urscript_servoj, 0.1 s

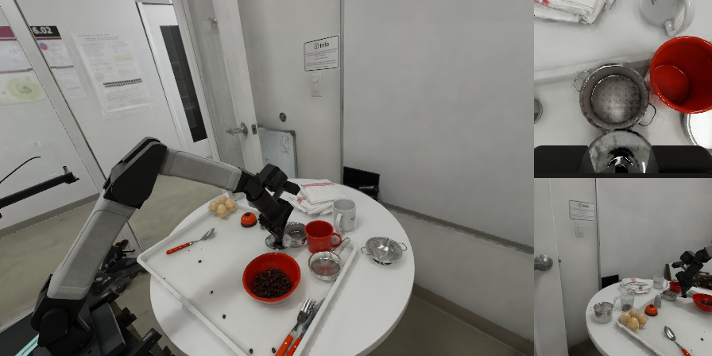R joints -10 137 101 -25 -3 -6, 516 -91 86, 48 -4 -88, -7 -100 0, 13. Camera 135 -518 575, 59 68 -44, 69 -70 -15
servoj([-0.1816, 2.3909, 1.7570, -0.4388, -0.0471, -0.0983])
rq_move(212)

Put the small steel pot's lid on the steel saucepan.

servoj([-0.2696, 2.2958, 1.6939, -0.3261, -0.0852, -0.1153])
rq_move(255)
